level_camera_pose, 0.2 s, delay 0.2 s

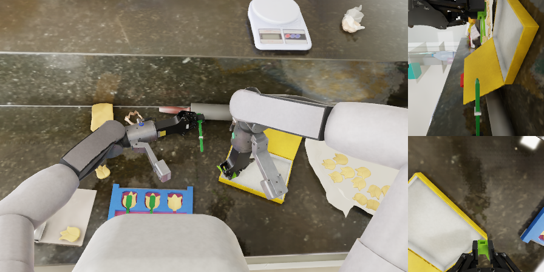R 146 763 411, -2 100 -1, -89 -2 -45, 14. L 61 760 584, 93 0 36, 0 100 0, 2. Camera 846, 7 82 57, 100 -9 0
R536691353498600499411498455014 L515690396593500536500600500002

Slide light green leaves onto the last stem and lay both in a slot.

R525688354499600500401499484000 L515690396593500536500600500000
